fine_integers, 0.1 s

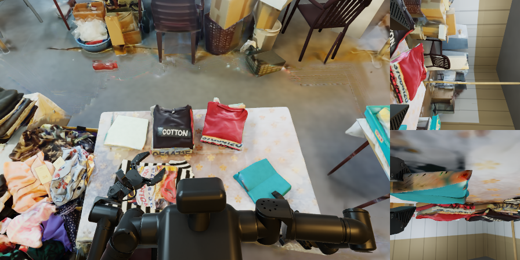R 193 -412 49, 88 44 -19, 17 9 98, 37. L 337 159 253, 68 -74 0, -74 -68 0, 108. Camera -132 26 1276, 52 -3 -86, -5 -100 1
19295,-41154,4858,10548,17093,14111,3726,33663,15932,25310,17375,-7630,17307,10780

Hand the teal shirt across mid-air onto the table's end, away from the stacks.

18453,-41549,5001,10800,17519,13761,3912,33662,15929,25310,17364,-7634,17299,10779
